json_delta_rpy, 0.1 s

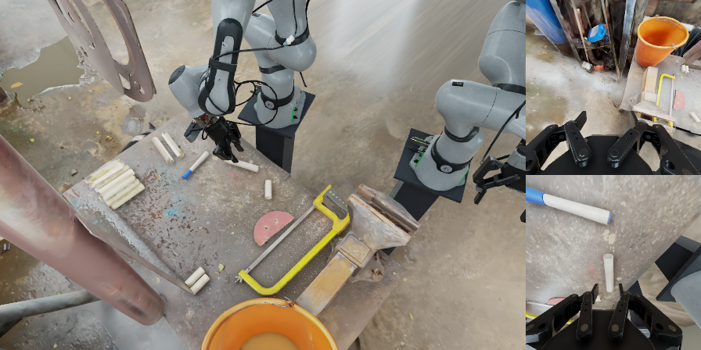R 260 -331 62, -5 47 -88, -100 -9 0, 46. L 348 358 396, 47 0 -88, -2 -100 -1, 90. Camera 876 62 1100, -47 -23 -85, -44 90 0

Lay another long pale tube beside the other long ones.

{"right": {"grip": 0.51}}
